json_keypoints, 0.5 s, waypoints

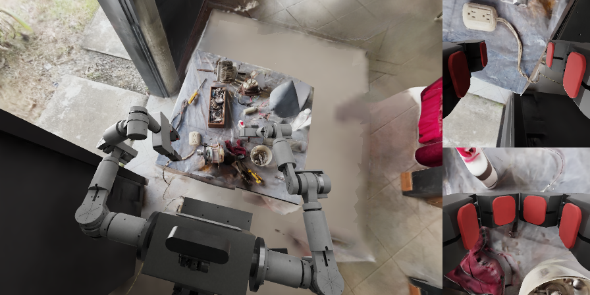R 662 -100 16, 32 14 -94, 21 -97 -7, 1. L 415 289 189, 3 -10 -99, -95 -31 0, 106. Camera 128 -36 1303, 30 7 -95, 23 -97 0
{"right": {"points": [623.8, -116.4, 128.8, 659.4, -89.8, 16.9, 663.9, -110.4, 15.4]}, "left": {"points": [411.2, 301.1, 308.1, 355.1, 269.0, 189.0, 474.9, 308.2, 188.6]}}

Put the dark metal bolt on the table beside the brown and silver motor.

{"right": {"points": [637.2, -129.8, 127.8, 670.6, -96.9, 16.9, 679.6, -114.8, 16.1]}}
